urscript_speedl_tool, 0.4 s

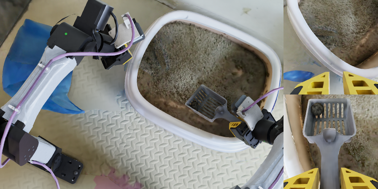R 263 966 184, -49 78 39, 66 3 75, 21. L -42 909 367, 56 81 16, 40 -10 -91, 11. Camera 1136, 0 97 26, 100 0 0

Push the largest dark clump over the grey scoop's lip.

speedl(in_tool([0.030, -0.024, 0.016, -0.03, 0.13, 0.10]), a=5) # right
rq_move(255) # right
speedl(in_tool([-0.027, -0.093, -0.110, 0.29, -0.07, -0.35]), a=5) # left
rq_move(225) # left
